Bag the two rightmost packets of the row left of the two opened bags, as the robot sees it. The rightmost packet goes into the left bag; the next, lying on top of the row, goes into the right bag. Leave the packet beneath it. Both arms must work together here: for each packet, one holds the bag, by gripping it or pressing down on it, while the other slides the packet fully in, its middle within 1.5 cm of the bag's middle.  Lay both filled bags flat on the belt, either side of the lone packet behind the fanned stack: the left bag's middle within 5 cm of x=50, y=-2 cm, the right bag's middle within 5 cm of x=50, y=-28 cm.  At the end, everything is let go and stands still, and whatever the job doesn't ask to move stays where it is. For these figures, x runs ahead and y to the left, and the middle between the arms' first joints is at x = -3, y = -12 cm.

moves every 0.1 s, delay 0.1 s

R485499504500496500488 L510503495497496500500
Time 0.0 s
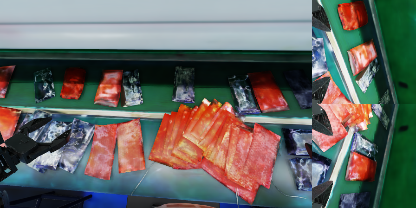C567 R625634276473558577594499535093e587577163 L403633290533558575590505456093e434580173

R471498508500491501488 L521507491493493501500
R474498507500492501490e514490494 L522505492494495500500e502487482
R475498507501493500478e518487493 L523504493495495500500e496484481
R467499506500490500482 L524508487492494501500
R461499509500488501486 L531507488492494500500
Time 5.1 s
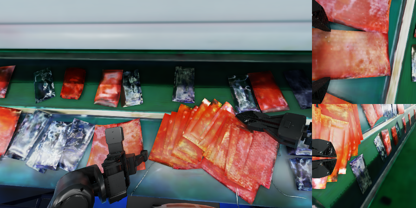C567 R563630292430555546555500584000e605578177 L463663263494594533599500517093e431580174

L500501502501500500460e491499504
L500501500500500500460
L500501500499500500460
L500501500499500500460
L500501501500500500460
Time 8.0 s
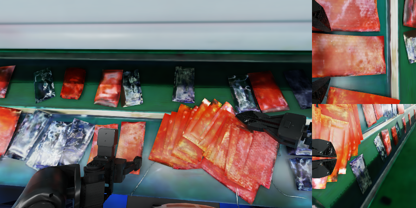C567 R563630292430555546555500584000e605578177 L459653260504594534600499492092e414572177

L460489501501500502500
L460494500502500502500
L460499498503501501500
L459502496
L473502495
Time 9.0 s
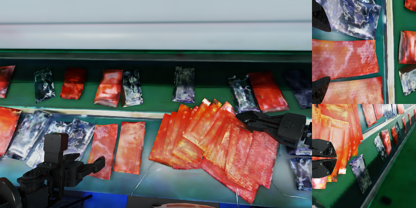C567 R563630292430555546555500584000e605578177 L428650260504591541600500491092e401549169

L469502497502500499500
L458503496
L473503494
L474503496501500501495
L469503497503501500495
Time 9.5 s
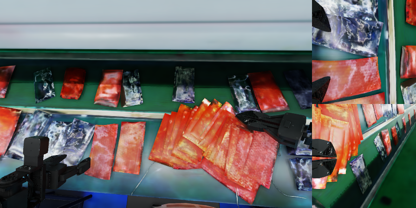C567 R563630292430555546555500584000e605578177 L415651259504590543600500490092e400542166

L458504494
L474503494
L474502496501499501500e503498496
L469502498503500500500e503499496
L458503495
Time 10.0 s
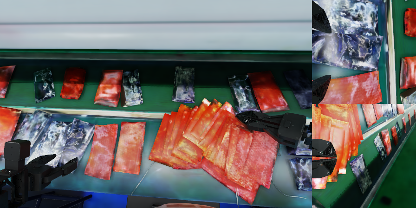C567 R563630292430555546555500584000e605578177 L400652259506588547599500488087e400539165

L473503495
L475505497501500501500
L476507499
L473509498
L479507501501500500500
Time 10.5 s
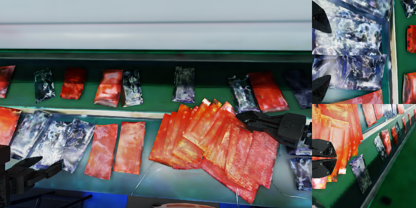C567 R563630292430555546555500584000e605578177 L386654258505587549599501489087e400539165

L485505501
L489506499
L492505500
L493505501
L494505501
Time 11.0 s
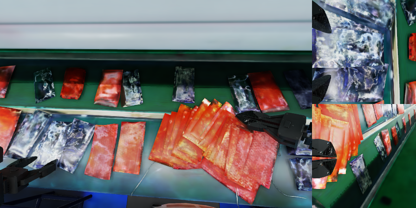C567 R563630292430555546555500584000e605578177 L379656258504587550600501490087e399540167

L495504501
L496504500
L496504500
L496504500
L497503501
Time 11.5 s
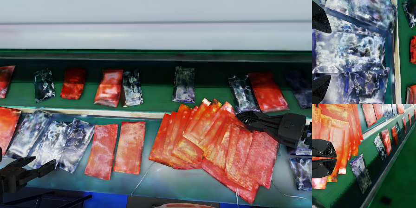C567 R563630292430555546555500584000e605578177 L376657258504587550600501490087e398541168

L499502501
hold
hold
hold
hold
hold
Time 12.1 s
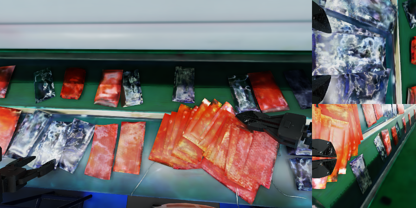C567 R563630292430555546555500584000e605578177 L376658258505587550599501490087e398542169

hold
L500502499
L500504498
L500506498500501499500
L499506498
L498506498
L499505498
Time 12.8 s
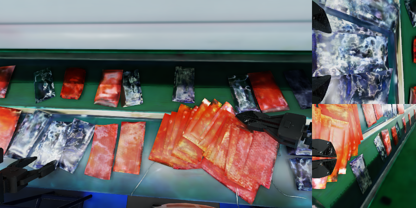C567 R563630292430555546555500584000e605578177 L375660257506587550599500488087e397543170

L500505499
L500506500499501500500
L500506500
L500505500
L501504499
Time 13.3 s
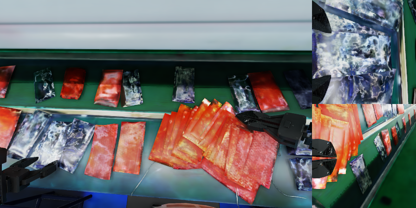C567 R563630292430555546555500584000e605578177 L375663257506587549599500488087e397544171

L501504500
L500500500
L500500500
L500499499
L500498499
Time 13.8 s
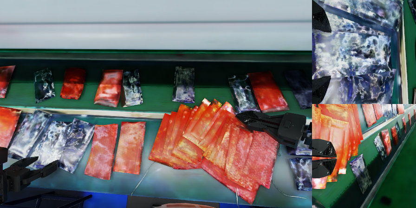C567 R563630292430555546555500584000e605578177 L375663258506587549599500487089e397545171

hold
L499497498500500500490
L499496496500500500490
L499495496500499500484
L498494496500499500489
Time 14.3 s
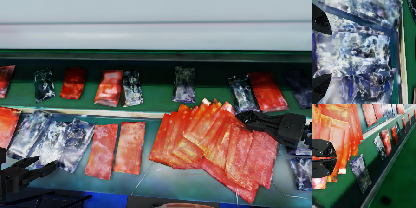C567 R563630292430555546555500584000e605578177 L375662257507587549599500487079e397544171

L498496496500499500460
L499499495500499500460
L500500496500499500460
L500500497500499500460
L500500497500499500460
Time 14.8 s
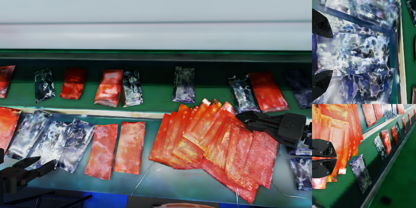C567 R563630292430555546555500584000e605578177 L375661257507587549599500487068e397542170

L499492493
L498484490
L497479490
L498479490
L498487493
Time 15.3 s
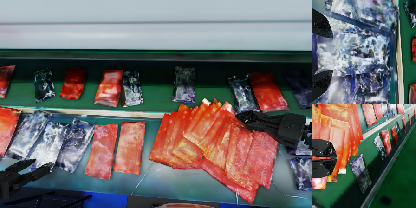C567 R563630292430555546555500584000e605578177 L375655254506587549599500487068e398538167

L499495497
hold
hold
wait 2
R485502498500498501500 L507500488
R470504495500496501500 L514500478
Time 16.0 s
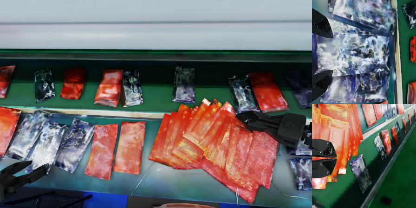C567 R562630292430555546554500584000e605578177 L375653252506587550599500487068e399536165

R475502496500496501500 L512501482
R476502496500497501500 L514502481
R470504495500496501500 L518500476
R461505492500495501500 L523502467
R476502496500497501500 L515502479
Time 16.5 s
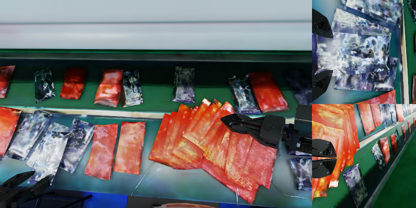C567 R548632289426554541549500587000e603580178 L382652242506587550599501487068e405532158

R475502496500497501500 L516502481500499499490
R469504496501496501500 L520500478
R460504493500494502500 L526502469
R476502496500497501500 L517501480
R477503496500497501500 L519501482e516496489
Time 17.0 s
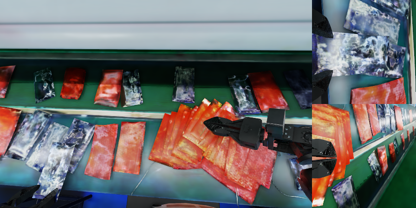C567 R534634287423553536542500591000e600582180 L391653230506587550599500488068e413527152

R470504495500496501500 L524501481500499500490e519494488
R461505493500495501500 L531502474
R476503496500497501500 L520501484
R476503495500497501500 L521501486
R470505495500496501500 L527501485
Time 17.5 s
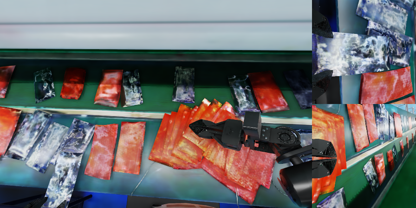C567 R521636284421552531537500593000e597585183 L401653222505587550599500489068e420524148

R461505493500495502500 L535502479e507486496
R476503496 L523501486e497488501
R476503496500497501500 L525502488
R470506495500497500500 L531501489
R462506493500496501500 L538502486
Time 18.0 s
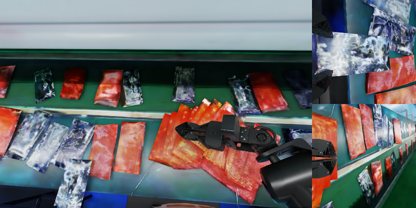C567 R507638282418551527531500595000e593588186 L413653215505587550599501489068e423519146

R476503495 L524501490e496493502
R477504495 L525501492500499499490e492494504
R471506495500499500500 L533502490
R461507490499497501500 L541502488
R477504495e498503510 L525500493
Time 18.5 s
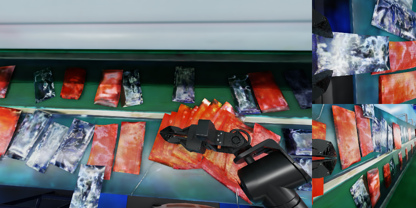C567 R492641279417550523527500596000e586591188 L427654210504587550599501490068e424517146

R477505495e499503509 L525500493e496499502
R472509494 L531501491500499500490e495500502
R462509489 L542502488
R476505493 L528501493
R478506494e497503510 L525502495
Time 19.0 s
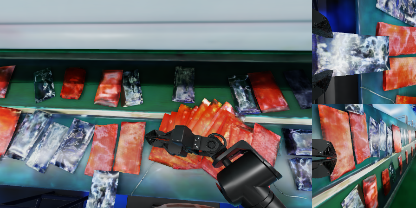C567 R479644275416550522526500597000e581593192 L441654205504587549600501490068e426517145

R473510495e495504513 L529505494e499510500
R468510490 L534506491e498512500
R477506493 L526504495
R487510496 L518508498
R493515498e504502512 L513513499
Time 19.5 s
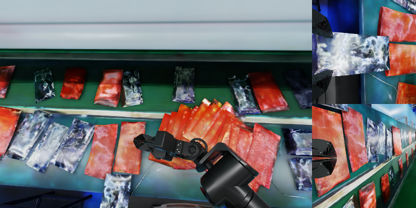C567 R468648273416550522526501597000e577594195 L452656203504587549600500491068e427520145

R494516497e506502514 L512514498e495518503
R495512498 L510510499e492515504
R496510498 L508505500
R498508499 L504502501
R500506500e507500510
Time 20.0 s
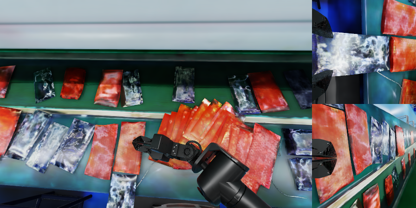C567 R465655272417550522526500597000e578595199 L456661202504587549600500491068e426526145

R499505500e508500511
R501506500 Le490503505
R500506499 Le489503505
R501507499 L502500500
R501507499
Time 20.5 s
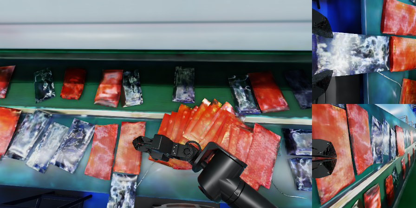C567 R465656272416549522526500597000e580595202 L456661202505587549600500491068e424527146

R502507498e505500507
R502506498e505500506
R503507497
R503506498
R503506498
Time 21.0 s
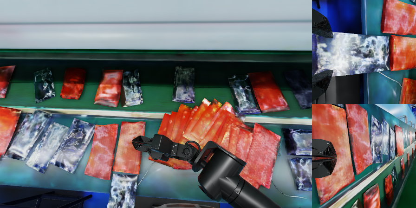C567 R465656273416549523526500597000e581595204 L457661202505587549600500491068e424527146

R503507498
R503507497
R503507497
R503506498 L500499503
R503506498 L500499505
R503506498 L501499506
R503507498 L500499507
R503507498 L500499507
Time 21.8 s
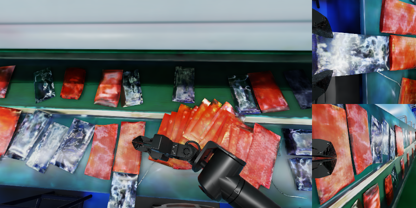C567 R464656273416549523526500597000e581595204 L457661203505587549600500491068e423527146

R503507497 L499499507
R503506497 L499499507
R503506498 L499499508
R503507498 L499499508
R503507498 L498500508
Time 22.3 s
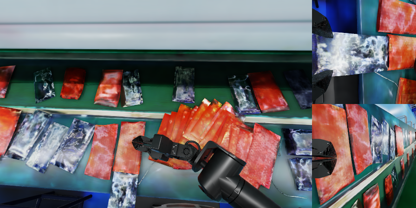C567 R464656273416549523526500597000e581595204 L457660206505587549600500491068e423528147

R503507498 L499500507
R503506497 L499500507
R503506497 L499499505
R503506498 L498499503
R503507498 L498500502
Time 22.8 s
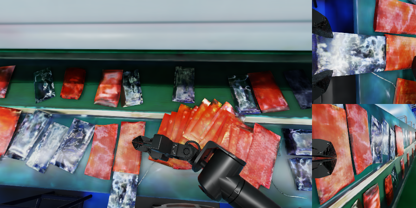C567 R464656273416549523526500597000e581595204 L457660208505587549600500491068e423529147

R503507498
R503506498
R503506498
R503506498
R503507498
R503506498 L501500513
R503506498 L503500525
R503506498 L503498538
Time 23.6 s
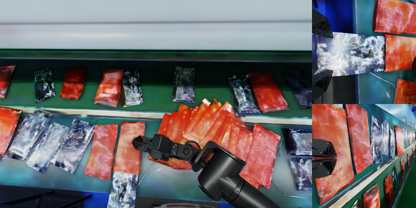C567 R464656273416549523526500597000e581595204 L457661211505587548600500491068e423530147

R503506498 L503498539
R503506498 L503498541
R503506498 L503498541
R503507498 L503498541
R503507498 L503498540
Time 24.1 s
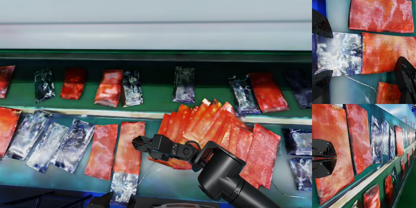C567 R464656273416549523526500597000e581595204 L459661229505587548600500490068e422540149

R503506498 L503498533
R503506498 L502498528
R503506498 L501499515501499500516
R503506498 L500499507501499500516
R503506498 L500500501500499499514
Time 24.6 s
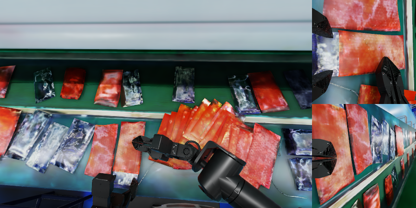C567 R464656273416549523526500597000e581595204 L460660241505587549599500490073e422549153

R503506498 L500500500500499499507
R503506498
R503506498
R503506498
R503506498
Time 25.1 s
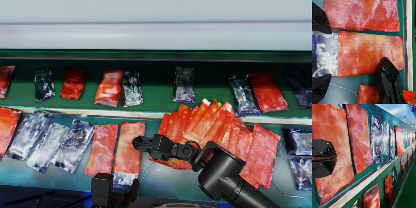C567 R464656273416549523526500597000e581595204 L460660241505587550600499490083e422549152

R503506498 L500502489503499500500
R503506498 L499503479506499500500
R503506498 L501507465505500499500
R503506498 L500507465506500499500
R503506498 L500504474506499499480
